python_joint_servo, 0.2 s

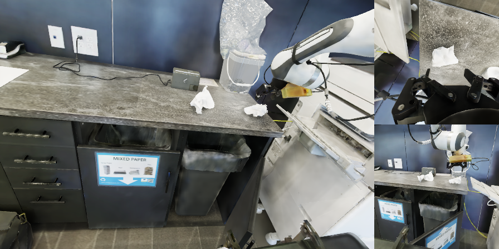R joints -32 42 17 -93 -6 161 -26, 774 -223 108, 47 -1 -88, -13 99 -8, 88. Camera 17 363 433, 81 -25 -53, -18 -97 19
arm.servo_j([-0.559, 0.732, 0.300, -1.615, -0.107, 2.812, -0.450])
arm.gripper.move(0.088)

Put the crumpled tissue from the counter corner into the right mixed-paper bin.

arm.servo_j([-0.539, 0.825, 0.278, -1.565, -0.127, 2.874, -0.443])
